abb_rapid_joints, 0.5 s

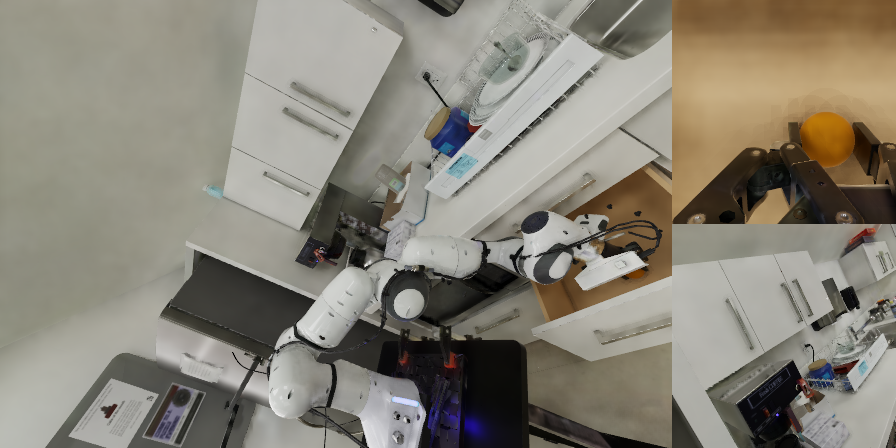R joints -36 100 -1 -58 1 161 -54, 489 -357 -354, 3 -2 -100, -26 96 -3, 43. Camera -19 -764 544, 50 85 -16, 30 -34 -89
MoveAbsJ [-36.2,99.9,-0.7,-58.4,1.3,161.3,-54.1], vmax, fine, tool0;
g_MoveTo 42.8;

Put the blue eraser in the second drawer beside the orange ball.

MoveAbsJ [-37.6,100.4,0.8,-57.3,1.3,160.0,-56.2], vmax, fine, tool0;
g_MoveTo 54.2;
